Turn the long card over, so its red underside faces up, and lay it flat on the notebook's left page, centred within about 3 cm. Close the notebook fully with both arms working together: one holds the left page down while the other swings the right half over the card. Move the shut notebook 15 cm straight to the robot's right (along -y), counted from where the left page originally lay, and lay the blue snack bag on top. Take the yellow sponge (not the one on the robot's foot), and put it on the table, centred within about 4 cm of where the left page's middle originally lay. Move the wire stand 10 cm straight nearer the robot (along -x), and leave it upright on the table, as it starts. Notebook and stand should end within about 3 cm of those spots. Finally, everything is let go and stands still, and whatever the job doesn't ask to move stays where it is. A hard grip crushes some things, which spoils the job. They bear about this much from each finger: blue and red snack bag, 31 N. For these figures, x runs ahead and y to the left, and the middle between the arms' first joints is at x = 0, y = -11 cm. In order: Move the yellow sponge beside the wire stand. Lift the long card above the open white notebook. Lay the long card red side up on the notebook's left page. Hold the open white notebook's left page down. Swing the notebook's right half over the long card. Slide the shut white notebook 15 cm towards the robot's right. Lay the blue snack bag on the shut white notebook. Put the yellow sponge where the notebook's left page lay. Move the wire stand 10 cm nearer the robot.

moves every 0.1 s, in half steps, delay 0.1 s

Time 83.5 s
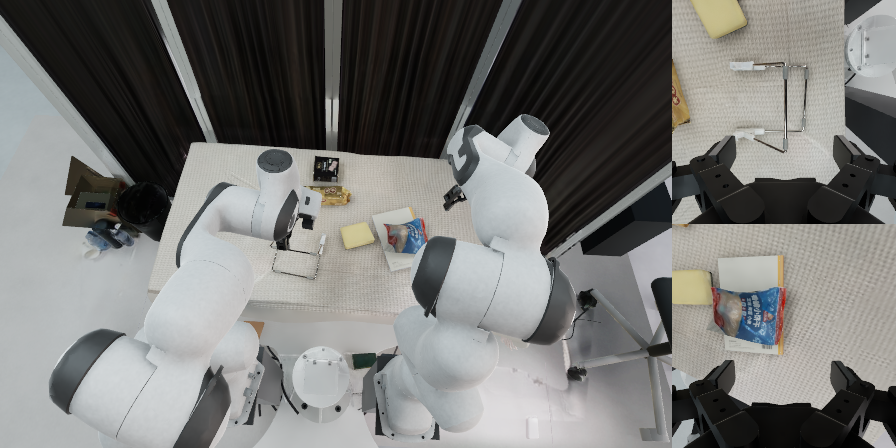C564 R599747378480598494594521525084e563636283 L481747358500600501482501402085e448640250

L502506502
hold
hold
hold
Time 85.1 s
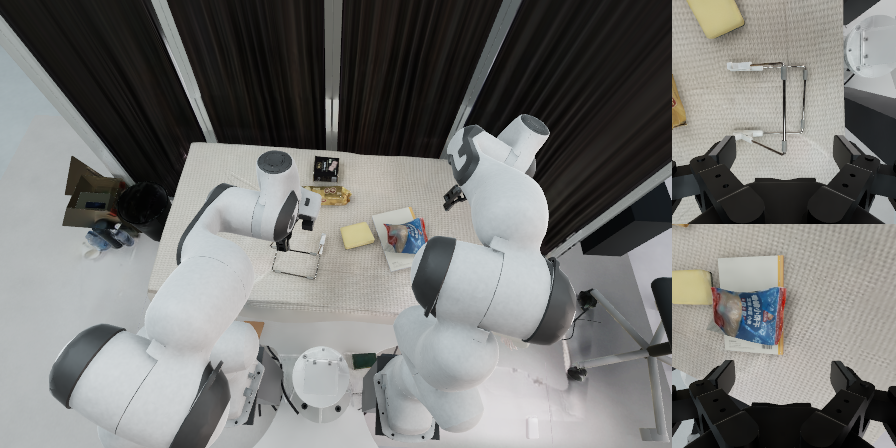C564 R599747378480598494594521525084e563636283 L481748357500600500482500402085e448640252

done
